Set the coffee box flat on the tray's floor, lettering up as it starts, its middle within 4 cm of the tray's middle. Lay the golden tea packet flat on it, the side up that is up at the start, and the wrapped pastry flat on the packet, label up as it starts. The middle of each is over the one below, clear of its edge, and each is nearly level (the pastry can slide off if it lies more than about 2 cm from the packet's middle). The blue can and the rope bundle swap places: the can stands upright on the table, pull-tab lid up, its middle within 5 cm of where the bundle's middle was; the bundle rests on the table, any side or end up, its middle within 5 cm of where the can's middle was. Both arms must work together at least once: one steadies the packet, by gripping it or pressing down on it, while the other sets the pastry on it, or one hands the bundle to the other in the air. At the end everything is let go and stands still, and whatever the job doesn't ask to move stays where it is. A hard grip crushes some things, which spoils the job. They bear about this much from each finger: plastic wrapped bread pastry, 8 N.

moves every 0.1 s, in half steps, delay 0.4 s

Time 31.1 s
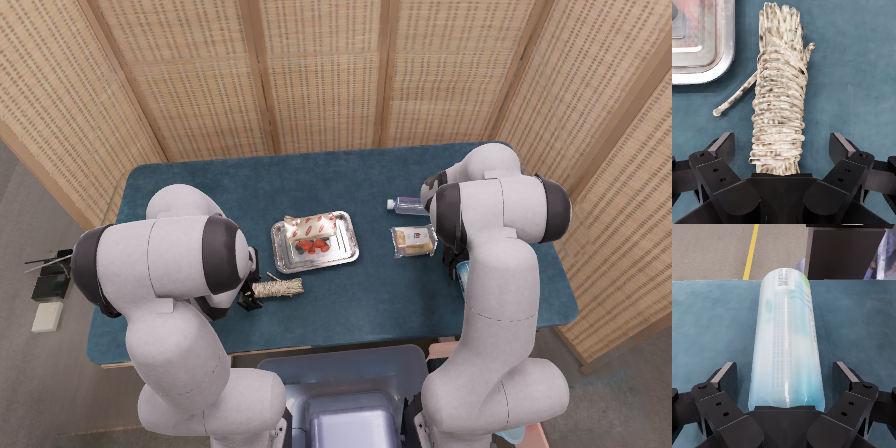C557 R594779379506570429400500492075e566645348 L441779370536593503517497402075e441622314

R497482492502500502460 L500494498500500502460
R499464492 L498474496498500502460
R488446495502498504490 L484434496
R478430498503494506490 L470394495
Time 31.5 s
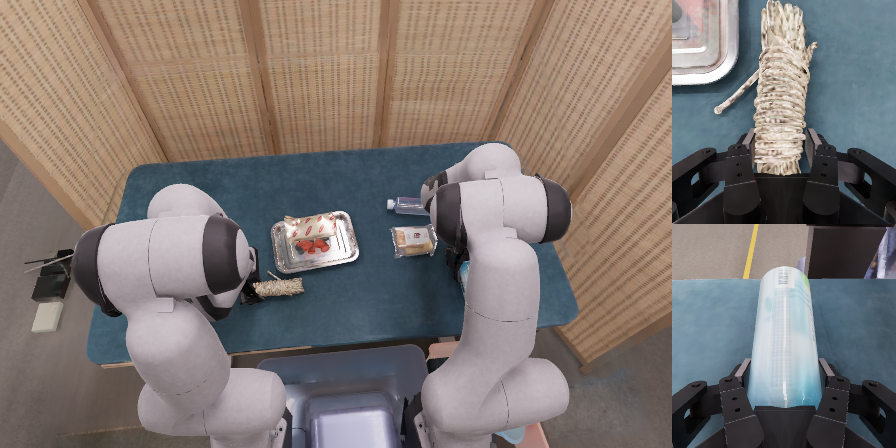C557 R594779379506570429400500491054e566644348 L441780371535594505517499401041e441622314

R440420498510484517490 L434358492500500500490
R404416495515474528490 L407334481
R366420491522464538490 L378332468503498494490
R343426487528458545490 L365338461
